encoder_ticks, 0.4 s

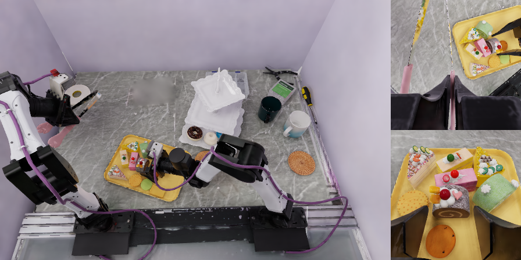R joints 64 126 51 61 -8 -2, 209 175 35, 30 92 -23, 95 -31 0, 71. L joints 33 89 94 -86 43 63, 279 376 257, 47 -52 -72, -60 -78 17, 5. Camera -192 7 941, 52 -3 -85, -3 -100 2
2777,3480,2630,2744,1962,2030,71,2424,3063,3114,1066,2541,2767,5

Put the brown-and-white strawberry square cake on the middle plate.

2777,3480,2635,2744,1962,2031,67,2424,3063,3114,1066,2541,2767,0
